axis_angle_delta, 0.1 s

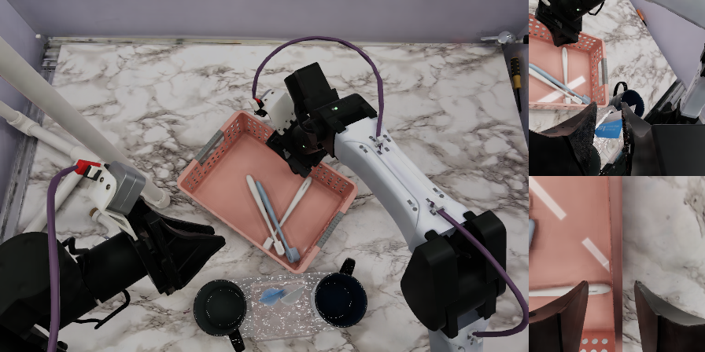R 442 -66 55, 22 31 -93, 81 -59 0, 46. L 237 76 286, 60 -76 -26, -53 -62 57, 24. Camera 148 0 756, 34 1 -94, 2 -100 0

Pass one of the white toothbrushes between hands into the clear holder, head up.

right position: 1.1 1.0 2.0; rotation: 0.85 -0.52 0.02 5.5; gripper: 4.6
left position: 0.0 0.0 0.0; gripper: 2.4
